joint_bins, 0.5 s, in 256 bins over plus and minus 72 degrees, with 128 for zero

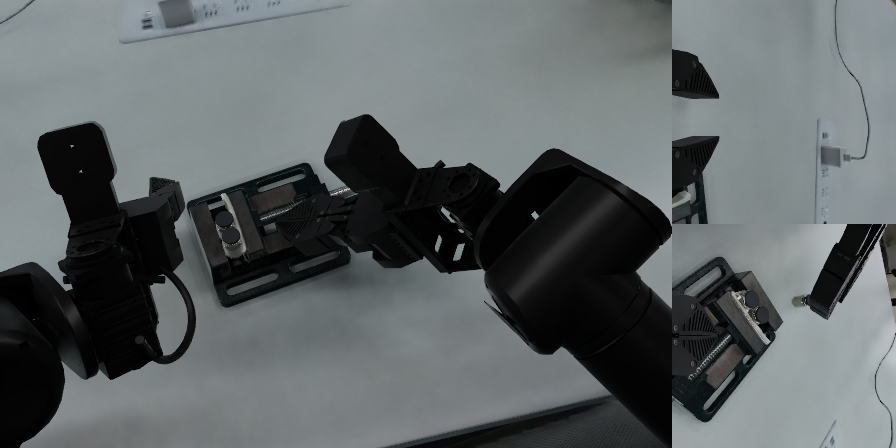R joints -24 -22 29 -104 -9 56 35, 541 -16 45, 42 61 -67, 83 -56 0, 0. L joints -29 26 -28 -105 77 51 65, 586 136 90, 72 5 -70, 6 -100 -1, 36. Camera 155 24 780, 46 -10 -88, -22 -98 0

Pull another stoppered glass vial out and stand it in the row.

128 128 128 128 128 128 128 0 128 117 123 126 127 127 140 93
